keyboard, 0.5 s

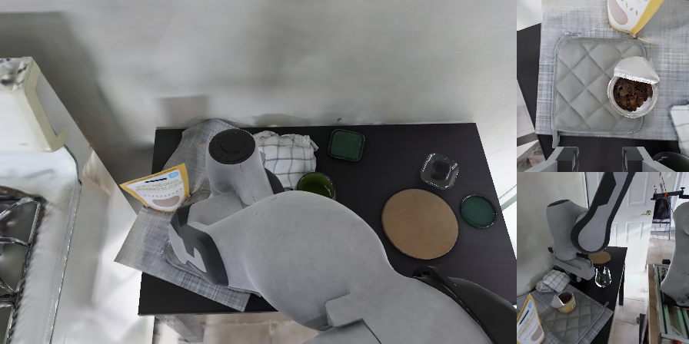R -40 834 325, -1 100 1, 31 -1 95, 31. Camera 1026, 0 89 45, 100 0 0

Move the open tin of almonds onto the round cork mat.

> a14 f33 w11 q1
